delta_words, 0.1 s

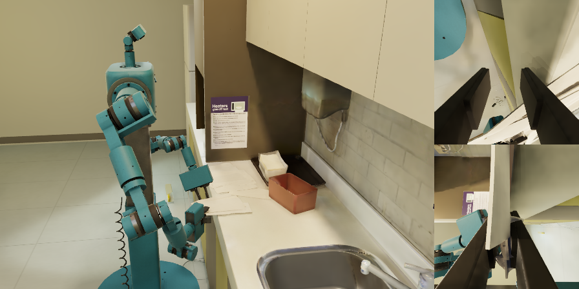R -48 878 1556, 40 0 92, 0 100 0, 10. L -60 895 1689, 35 89 -30, 93 -37 -2, 30. Camera 884, 0 34 94, 100 0 0

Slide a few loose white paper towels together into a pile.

R left 1 away 4 tipaway 0 close 1 L near 1 tipaway 0 close 1
